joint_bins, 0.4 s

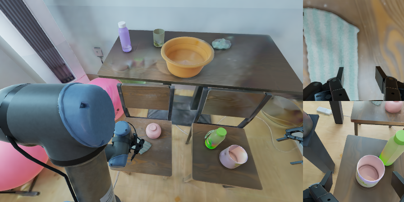R joints -126 -94 -113 -94 119 -139, 280 -510 324, -7 64 -76, 100 8 -2, 87. L joints -88 -119 -147 -4 90 115, 340 179 41, 0 1 -100, -91 41 0, 50. Camera 88 -4 914, 59 8 -81, 7 -100 -4

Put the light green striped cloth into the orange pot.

128 128 128 128 128 128 255 128 111 129 143 128 128 135
